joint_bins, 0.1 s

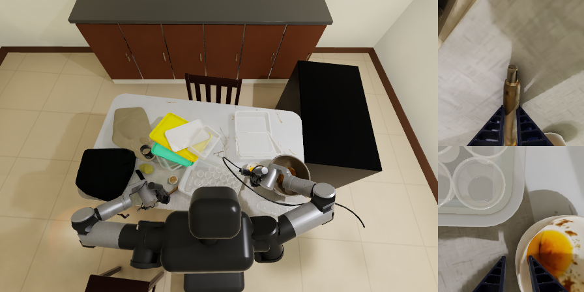R joints -62 -85 82 -120 -63 42 -98, 342 -261 42, 26 23 -94, 93 -33 18, 26. L joints -15 83 -42 -131 56 55 -96, 243 264 14, 12 -13 -98, 77 64 0, 14. Camera 5 -23 1271, 41 -3 -91, -2 -100 2

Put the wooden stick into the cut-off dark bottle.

125 125 127 125 124 130 127 65 132 142 132 124 136 120 131 0
